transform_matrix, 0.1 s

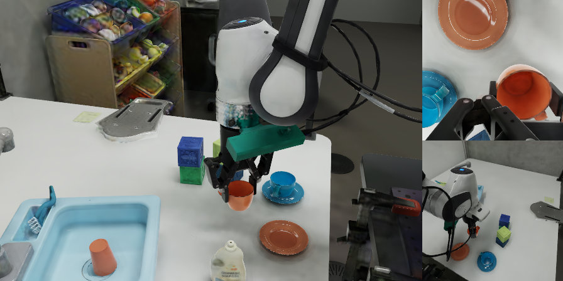R 445 -139 77, -3 1 -100, 79 61 -2, 59. Camera 340 492 569, 22 -84 -50, -97 -25 0
matrix: -0.607 0.794 -0.029 0.445 0.794 0.608 0.012 -0.139 0.027 -0.016 -0.999 0.077; gripper: 0.059

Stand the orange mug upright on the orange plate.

matrix: -0.601 0.799 -0.005 0.412 0.799 0.601 0.001 -0.129 0.004 -0.004 -1.000 0.081; gripper: 0.019
